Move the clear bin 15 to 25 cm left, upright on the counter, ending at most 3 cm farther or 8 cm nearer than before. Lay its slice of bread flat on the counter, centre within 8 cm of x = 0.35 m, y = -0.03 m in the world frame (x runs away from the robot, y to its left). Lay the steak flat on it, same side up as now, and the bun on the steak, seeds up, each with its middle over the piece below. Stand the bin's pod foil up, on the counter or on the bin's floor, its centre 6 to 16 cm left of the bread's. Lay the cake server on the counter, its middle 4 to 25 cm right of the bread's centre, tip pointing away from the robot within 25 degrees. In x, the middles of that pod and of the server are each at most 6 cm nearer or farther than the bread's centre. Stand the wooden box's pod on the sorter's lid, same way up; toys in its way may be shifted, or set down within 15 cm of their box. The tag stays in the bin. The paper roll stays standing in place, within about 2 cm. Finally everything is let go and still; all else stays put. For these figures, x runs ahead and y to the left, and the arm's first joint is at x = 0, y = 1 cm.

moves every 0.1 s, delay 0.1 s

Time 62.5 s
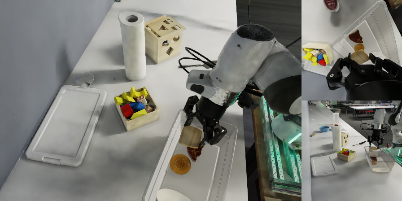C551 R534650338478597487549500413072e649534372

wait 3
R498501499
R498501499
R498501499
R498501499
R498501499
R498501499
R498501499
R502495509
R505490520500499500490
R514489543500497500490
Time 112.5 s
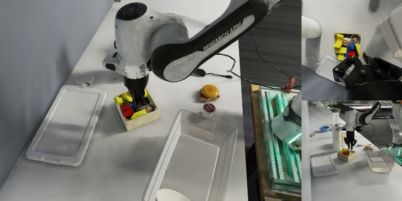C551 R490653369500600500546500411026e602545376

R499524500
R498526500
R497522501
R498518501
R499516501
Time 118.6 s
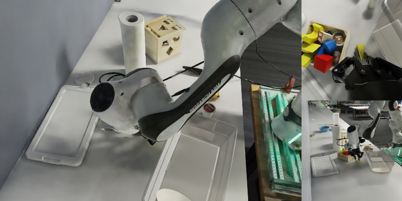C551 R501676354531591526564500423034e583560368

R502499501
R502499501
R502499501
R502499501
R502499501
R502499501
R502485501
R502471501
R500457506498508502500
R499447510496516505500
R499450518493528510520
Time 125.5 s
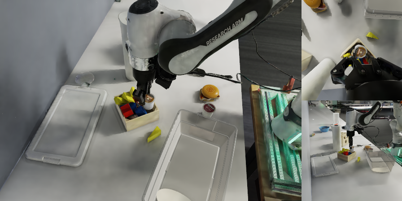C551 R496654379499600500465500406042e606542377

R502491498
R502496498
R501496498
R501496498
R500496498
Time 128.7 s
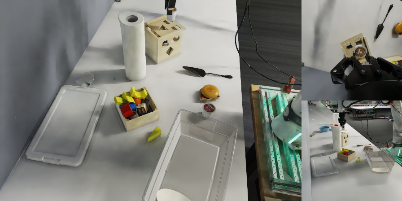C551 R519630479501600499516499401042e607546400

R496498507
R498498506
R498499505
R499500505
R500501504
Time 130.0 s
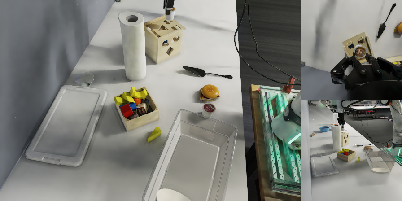C551 R518631481501600500516500401042e605547401

R499527500
R500524499
R501520498
R501512497
R501505497
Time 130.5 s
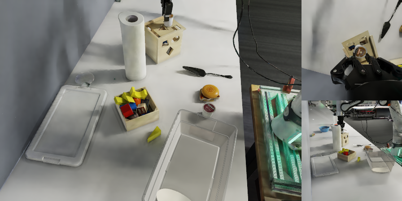C551 R517639482501600500516499401042e603549402

R501501497
R501500497
R501500497500499501522
R502501497500499501522
R502501496500499501522
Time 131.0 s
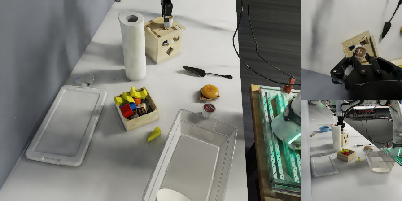C551 R517640482501600500516500401047e603549402

R502500496500500501513
R502499496
R502498496
R502497496
R501498497
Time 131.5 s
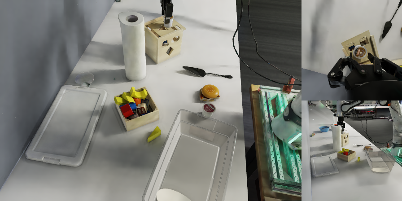C551 R517640482501600500516500401064e603549402

hold
hold
hold
R500501502
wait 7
R499487501
R500474501
R514460498
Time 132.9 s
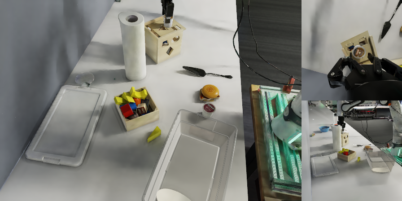C551 R517639482500600500517500401064e605548401

R529450493
R540451491
R545455490
R536473490
R526487491
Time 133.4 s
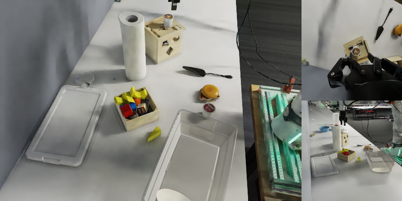C551 R524623481498600500515501401064e611543398

R516498493499498497500
R512503495499498497500
R509503497500498497500
R508501498500498497500
R507499498
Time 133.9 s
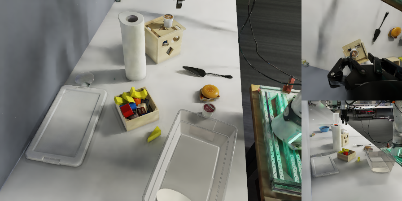C551 R528622480499600500515500401064e615541396

R505498498
R503498498
R501498499
hold
hold
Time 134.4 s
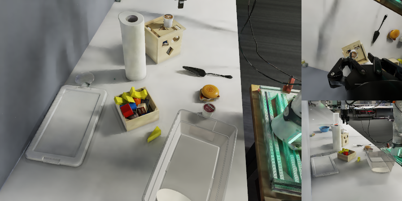C551 R529621479501600500517500401064e615541396

hold
hold
hold
hold
hold
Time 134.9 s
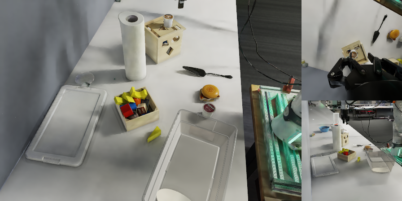C551 R530621479501600500517500401064e615541396

hold
hold
hold
hold
hold
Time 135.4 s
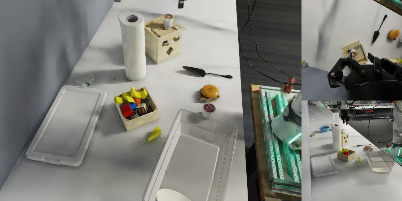C551 R530621479501600500517500401064e615541396

hold
hold
hold
hold
hold
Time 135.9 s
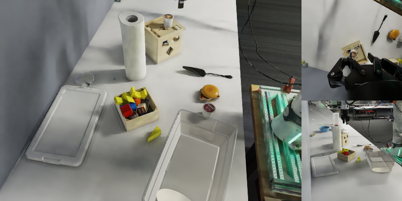C551 R530621479501600500517500401064e615541396

done
